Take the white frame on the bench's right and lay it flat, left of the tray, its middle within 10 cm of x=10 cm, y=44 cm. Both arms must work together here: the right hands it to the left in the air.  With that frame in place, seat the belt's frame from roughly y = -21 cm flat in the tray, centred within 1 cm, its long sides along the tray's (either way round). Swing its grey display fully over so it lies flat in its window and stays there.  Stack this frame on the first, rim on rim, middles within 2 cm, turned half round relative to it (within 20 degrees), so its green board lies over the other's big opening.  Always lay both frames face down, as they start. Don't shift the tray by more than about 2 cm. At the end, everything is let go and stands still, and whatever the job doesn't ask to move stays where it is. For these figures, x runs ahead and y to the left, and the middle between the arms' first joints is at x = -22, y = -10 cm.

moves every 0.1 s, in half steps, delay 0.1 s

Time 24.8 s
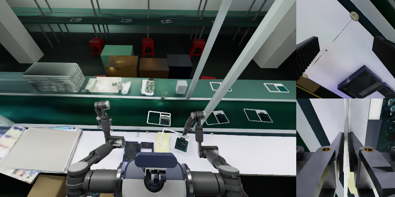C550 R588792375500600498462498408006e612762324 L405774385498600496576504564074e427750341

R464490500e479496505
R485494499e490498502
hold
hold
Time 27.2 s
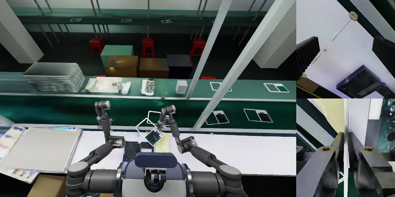C550 R534790386500600500428500431006e571748329 L407773387498600497576503565074e427750341

L548488539508502502500e504494506
L561484544509502500500e503492508
L573482543511502501500e505492509
L583484539511502501500e507492508
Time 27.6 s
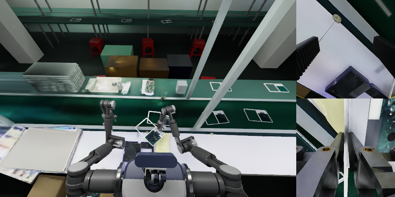C550 R534790386500600500428500431006e571748329 L420770396498600505575499566074e428748343

L599486535510504498500e507490508
L607486526508504497500e508488511
L613488516506504496500e508488511
L616494504504502497500e509488509
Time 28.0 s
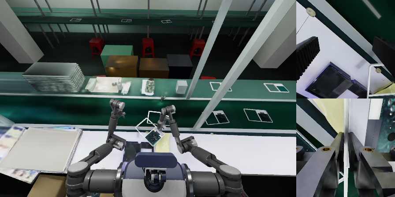C550 R534790386500600500428500431006e571748329 L442768402501599511576493565074e429746344

L616500491502502496500e511488510
L616504477e512488508
L612508464498500499500e512488508
L603514455494500499500e512488508
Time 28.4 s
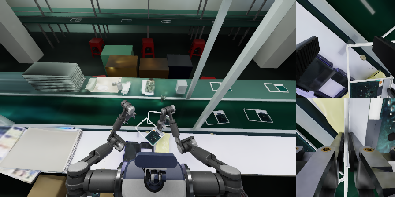C550 R534790386500600500428500431006e571748329 L464768398503599511575491565074e431744346

L591518447493500501500e513488506
L578520442493498501500e511490505
L566520443493498501500e509492504
L554520444494498504500e509492504
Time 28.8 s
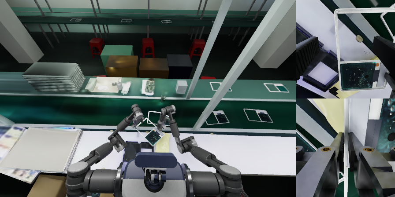C550 R534790386500600500428500431006e571748329 L483772387503600505574494567074e434742348

L541518449493498505500e510492503
L529516459494498504500e508494502
L521512470e504496502
L512508481499500502500e502498501
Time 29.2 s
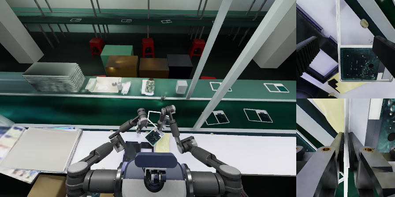C550 R534790386500600500428500431006e571748329 L493776376501600500572499569074e435740348

L503504495e504498502
hold
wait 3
L496534496e487520491
L482600487e457556470
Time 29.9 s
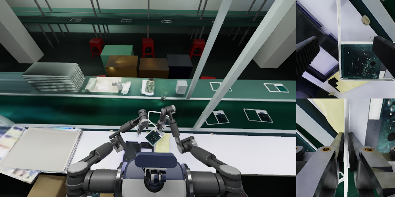C550 R534790386500600500428500431006e571748329 L493777376501600501572499569074e434741348

L475616479e452564463
L479564483e473534478
L493518492
hold
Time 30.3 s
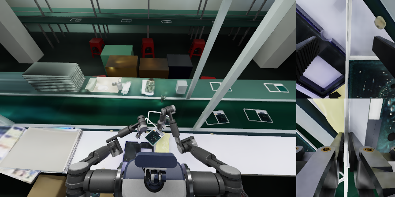C550 R534790386500600500428500431006e571748329 L490794373500600500572500570074e428750343

hold
hold
L500500500498500499460
L500500500498500499460
L500500500500500500460
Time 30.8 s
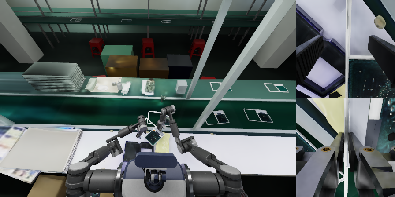C550 R534790386500600500428500431006e571748329 L490794373500600500572500569044e428750343

L500500500500500500460
L500500500500500500474
L500500500500500500489
L500500500500500500495
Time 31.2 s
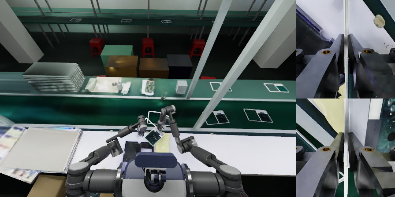C550 R534790386500600500428500431006e571748329 L490794373500600500572500569005e428750343

L500500500500500500495
L500500500500500500495
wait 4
R500500500500500500515
R500500500500500500515
R501500498500500500514
hold
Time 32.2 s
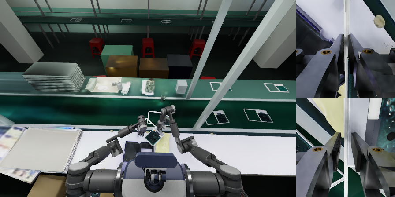C550 R534790386500600500428500431018e571748329 L490794373500600500572500569005e428750343

hold
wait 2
R500476500
R500450500
R519428525
